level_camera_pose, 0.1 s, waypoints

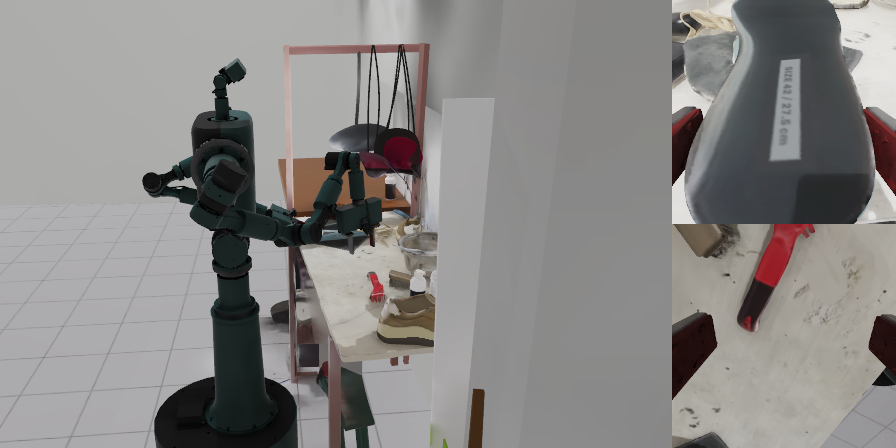R 83 715 1751, 9 100 -1, -82 7 -56, 72. L -119 796 2131, 90 42 10, 11 0 -99, 69. Camera 855, 0 34 94, 100 0 0
R521679688509600499418507444072 L470699783590542510511500401069

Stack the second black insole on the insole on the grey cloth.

R524684684502599512409507460060 L471704785590542512512501401029
